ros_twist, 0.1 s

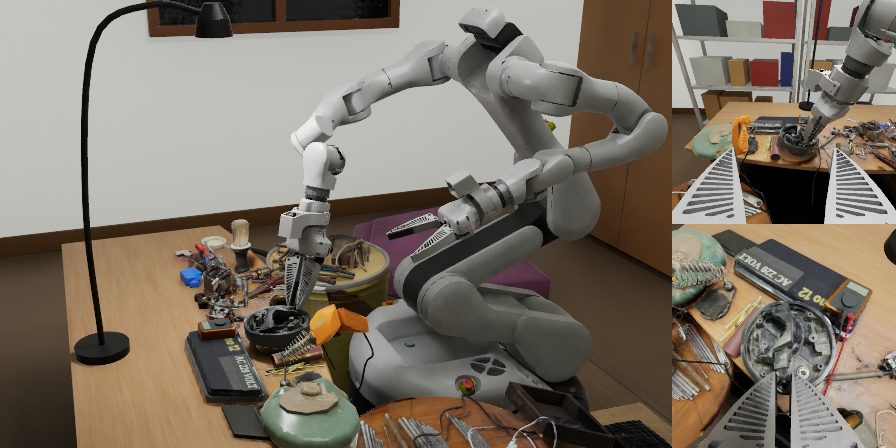R 561 159 90, 28 21 -94, 57 -82 -1, 17. L 337 250 232, 93 -2 -37, -1 -100 2, 119. Camera 1014 1693 864, -32 -88 -34, -94 34 0

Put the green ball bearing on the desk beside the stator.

right_twist: {linear: {x: 0.048, y: -0.063, z: 0.015}, angular: {x: -0.01, y: -0.02, z: 0.06}}
right_gripper: {position: 0.015}
left_twist: {linear: {x: 0.000, y: 0.000, z: 0.000}, angular: {x: 0.00, y: 0.00, z: 0.00}}
left_gripper: {position: 0.119}
